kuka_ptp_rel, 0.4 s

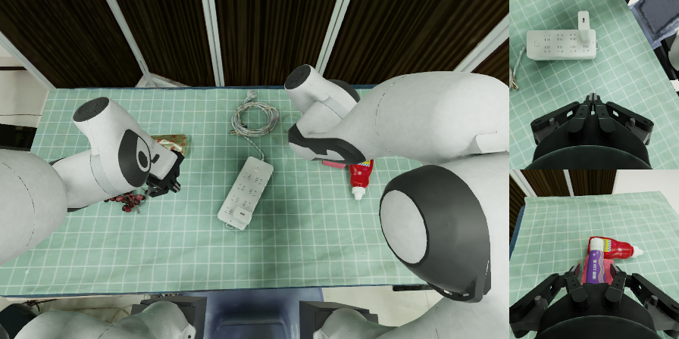R joints 10 23 1 -120 -43 124 90, 543 -255 97, -4 -57 -82, -100 6 1, 64. L joints -14 -8 19 -156 -16 140 87, 367 240 120, -11 -23 -97, -91 41 0, 1. Camera 124 24 852, 38 -1 -92, 4 -100 2

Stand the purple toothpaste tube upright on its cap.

R: PTP_REL {A1 -0.08, A2 0.03, A3 -0.05, A4 -0.10, A5 -0.09, A6 0.16, A7 0.01}
R: GRIP(59.5)
L: GRIP(0.0)
